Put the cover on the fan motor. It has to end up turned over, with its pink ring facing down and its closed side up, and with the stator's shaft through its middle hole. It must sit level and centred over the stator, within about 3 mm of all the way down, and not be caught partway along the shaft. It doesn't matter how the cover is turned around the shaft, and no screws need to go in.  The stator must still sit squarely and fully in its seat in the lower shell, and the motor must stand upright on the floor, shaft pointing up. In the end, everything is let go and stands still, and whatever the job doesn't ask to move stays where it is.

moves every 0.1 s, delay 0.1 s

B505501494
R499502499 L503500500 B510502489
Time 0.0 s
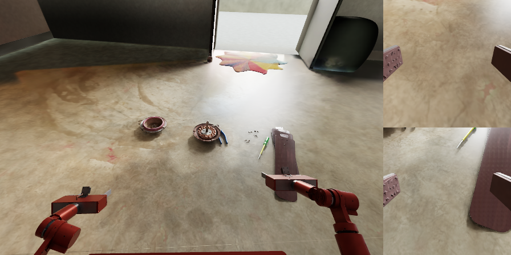C540 R597676381497566575600501502094e605637257 L397689362497566575600500504094e397639237 E500539

R499502499 L503500500 B514503485
L502500500 B517504482
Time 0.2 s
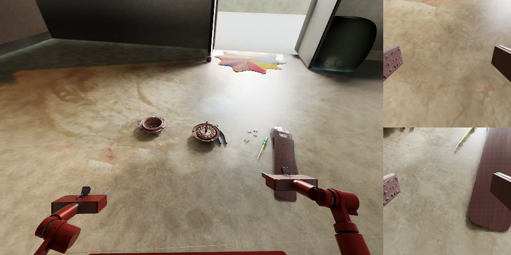C540 R597676381497566575600501502094e605637257 L397689362497566575600500504094e397639237 E500539

L502500500 B518505482
L503500500 B518505481
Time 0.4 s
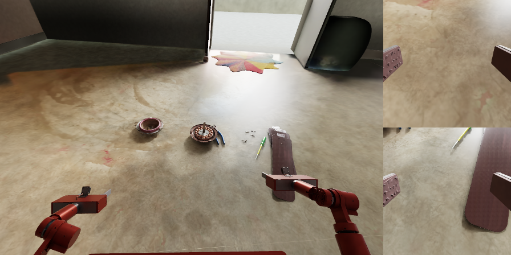C540 R597676381497566575600501502094e605637257 L398689362497566575600500504094e397639237 E500539

B519505481
B519505481
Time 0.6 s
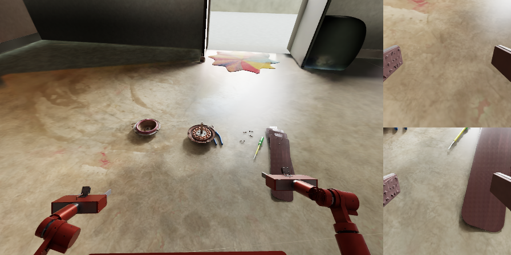C540 R597676381497566575600501502094e605637257 L398689362497566575600500504094e397639237 E500539

B519505481
B518504481
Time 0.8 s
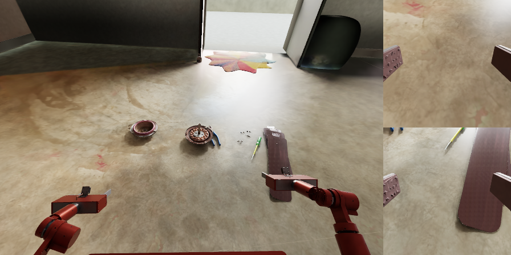C540 R597676381497566575600501502094e605637257 L398689362497566575600500504094e397639236 E500539

B518504481
B518504482
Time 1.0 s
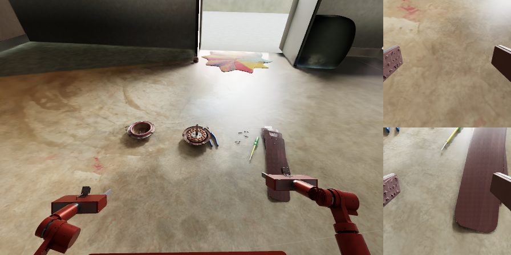C540 R597676381497566575600501502094e605637257 L398689362497566575600500504094e397639237 E500539

B518505481
B518505481
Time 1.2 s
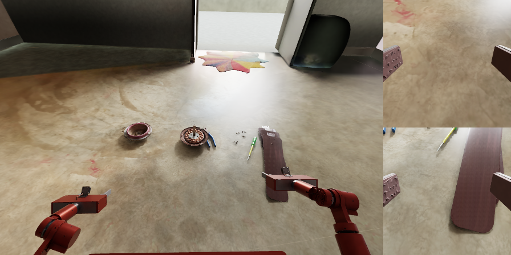C540 R597676381497566575600501502094e605637257 L398689362497566575600500504094e397639237 E500539

B518505481
B518505481
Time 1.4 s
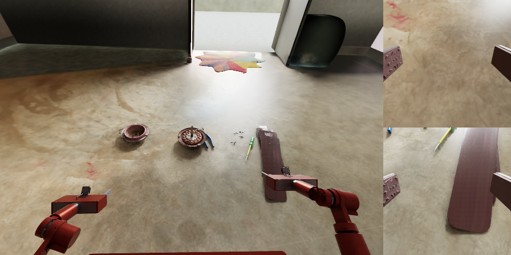C540 R597676381497566575600501502094e605637257 L398689362497566575600500504094e397639237 E500539

B518505481
B519505482
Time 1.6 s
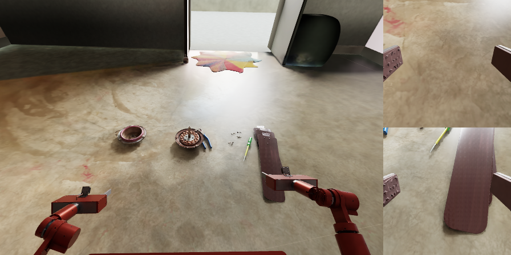C540 R597676381497566575600501502094e605637257 L398689362497566575600500504094e397639237 E500539

B519505482
B519504481
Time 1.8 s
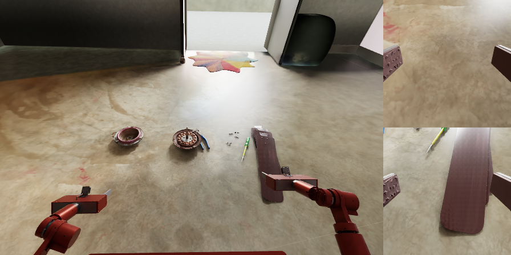C540 R597676381497566575600501502094e605637257 L398689362497566575600500504094e397639237 E500539

B518504481
B518504481
